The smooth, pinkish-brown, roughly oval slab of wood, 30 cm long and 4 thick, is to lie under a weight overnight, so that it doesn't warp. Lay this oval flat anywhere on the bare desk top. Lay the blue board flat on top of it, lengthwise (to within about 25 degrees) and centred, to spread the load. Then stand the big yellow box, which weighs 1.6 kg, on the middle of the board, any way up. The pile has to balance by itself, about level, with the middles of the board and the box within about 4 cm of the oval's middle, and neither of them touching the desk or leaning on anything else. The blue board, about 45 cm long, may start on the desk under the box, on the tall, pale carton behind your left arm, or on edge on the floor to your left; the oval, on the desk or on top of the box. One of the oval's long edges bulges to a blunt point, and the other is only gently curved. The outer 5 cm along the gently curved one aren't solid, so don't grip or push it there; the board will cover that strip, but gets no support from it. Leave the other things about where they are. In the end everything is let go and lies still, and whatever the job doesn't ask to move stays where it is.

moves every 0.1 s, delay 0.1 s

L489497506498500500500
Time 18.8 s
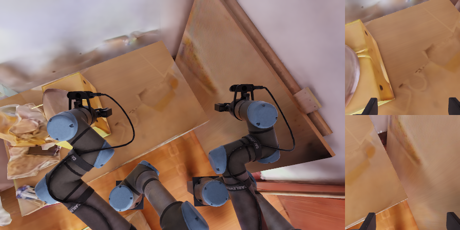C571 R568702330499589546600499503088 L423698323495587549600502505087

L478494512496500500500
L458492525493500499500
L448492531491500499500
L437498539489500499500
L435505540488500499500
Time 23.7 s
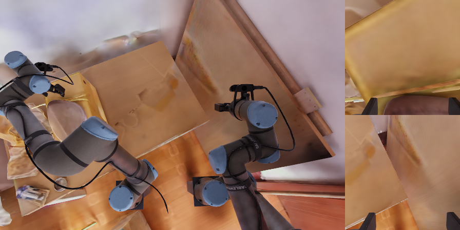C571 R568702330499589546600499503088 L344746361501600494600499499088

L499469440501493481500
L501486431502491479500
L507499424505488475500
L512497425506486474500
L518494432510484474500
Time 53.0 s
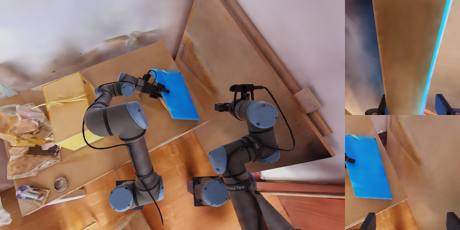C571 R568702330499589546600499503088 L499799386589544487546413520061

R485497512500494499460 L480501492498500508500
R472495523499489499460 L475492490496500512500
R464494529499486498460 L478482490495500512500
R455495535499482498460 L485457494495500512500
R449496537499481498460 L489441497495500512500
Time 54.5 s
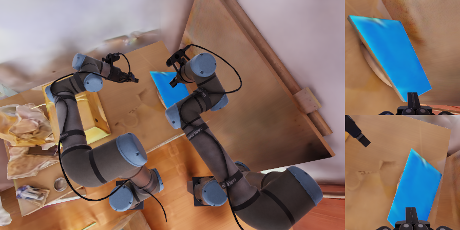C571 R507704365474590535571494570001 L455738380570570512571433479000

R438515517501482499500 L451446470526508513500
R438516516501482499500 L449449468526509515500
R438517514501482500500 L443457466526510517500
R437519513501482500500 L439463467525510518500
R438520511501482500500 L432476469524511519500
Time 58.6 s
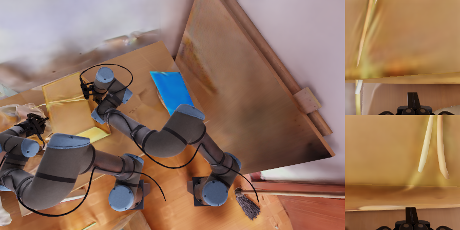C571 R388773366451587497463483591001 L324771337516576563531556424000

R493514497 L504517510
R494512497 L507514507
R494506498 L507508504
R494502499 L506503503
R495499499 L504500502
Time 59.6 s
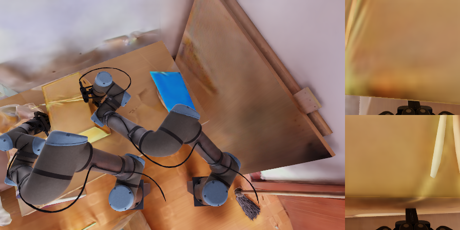C571 R384779365451587497463483591001 L326778341515576563531557424000

R496497496 L504500503
R496497496 L504500503
R496497496 L503500502
R496497496 L503500502
R496497496 L503500502
R496497496 L503500502
R496497496 L503500502
R496497496 L503500502
R496497496 L503500502
R496497496 L503500502
R496497496 L503500502
R496497496 L503500502
R496497496 L503500502
R495492496 L504496503
R494487495500499502500 L504492504
R494482496 L505487504
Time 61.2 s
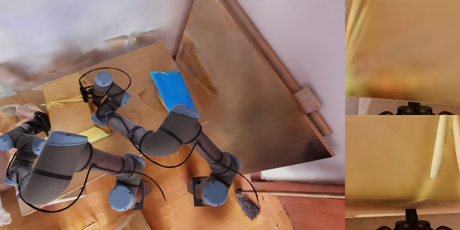C571 R384779364451587497463483591001 L327778341515576563531557424000

R494477496500499503500 L504483505
R498477498 L508484505
R501477499 L511485507
R509480503 L520488509
R515483505 L526490511
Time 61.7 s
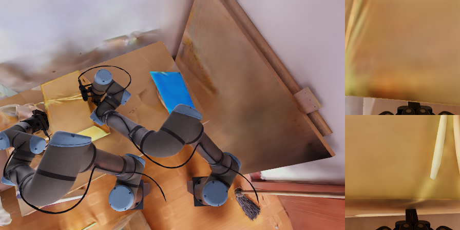C571 R386773365451587497463483591001 L328772342515576563531557424000

R522484507 L533491513
R525484508 L536490515
R527483508 L537489516
R528484510 L539489516
R528483509 L538488516
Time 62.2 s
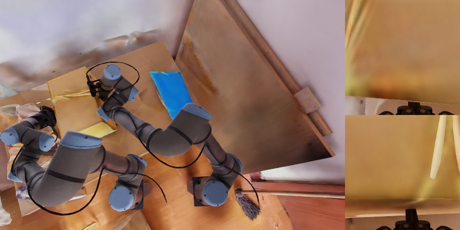C571 R398770369451587497463483591001 L340768347515576563531557424000

R528483510 L538488516
R529483510 L540488516
R527482509 L537488515
R529484510 L541488516
R527482508 L537488515
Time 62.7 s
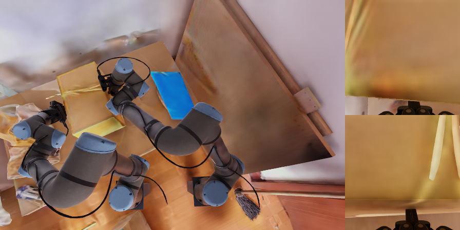C571 R412765375451587496463483591001 L355764352515576563531557424000

R529483510 L540488515
R527482509 L537487514
R529483511 L540487516
R527482509 L537486515
R528483510 L539487515
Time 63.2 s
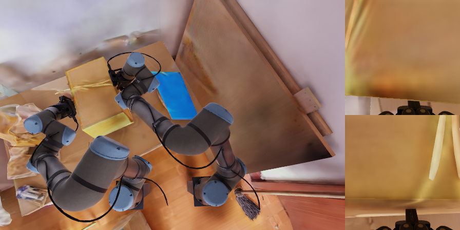C571 R427761380451587496463483591001 L369759357515576563531556424000

R527482509 L537486514
R528483510 L538487515
R527482509 L537486515
R528483510 L539487515502501500500
R527482509 L537486514
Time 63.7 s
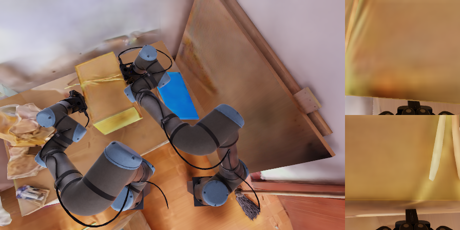C571 R441756386451587496463483591001 L384755363515576563531557424000

R526483509 L537487513
R523483508 L534487513
R519485507 L530489511
R515485505 L525490510
R509487503 L520492507
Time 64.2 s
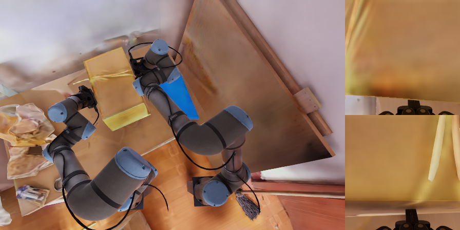C571 R454752390451587496463483591001 L396750367515576563531557424000

R505488502 L516494506
R500491500 L511495504
R497492499 L508496503
R495492498 L506497502
R495492498 L505497502
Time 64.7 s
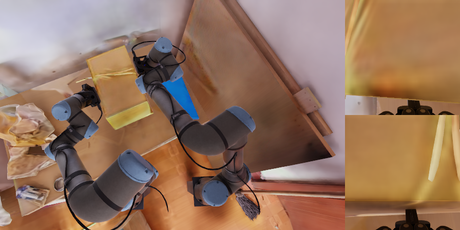C571 R457751391451587496463483591001 L400749369515576563531557424000

R495492498 L505497502
R495492498 L505497502
R495493498 L505497502
R495493498 L505497502
R495493498 L505497502
R495492498 L505497502
R495493498 L505497502
R495493498 L505497502
R495493498 L505497502
R498492498 L508497503
R500493499 L512497503
R507493500 L518497504
R511494500 L523497504
R519494501 L530497506
R523494502 L534497507
R526494502 L537497507
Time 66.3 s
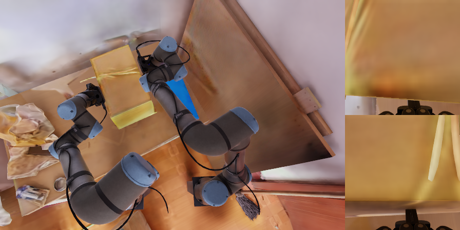C571 R464750393450587496463483591001 L407749370515576563531557424000

R528494503 L539497507
R527493502 L538497506
R529494503 L541497508
R527494503 L538496507
R529495504 L541496507
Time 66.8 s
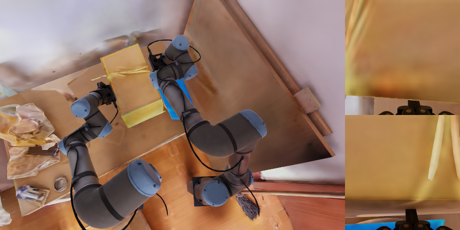C571 R478750395450587496463483591001 L421749372515576563531557424000

R527494503 L538497506
R531495504 L543497508
R528494503 L538498507
R530496504 L543497508
R527495503 L538498507
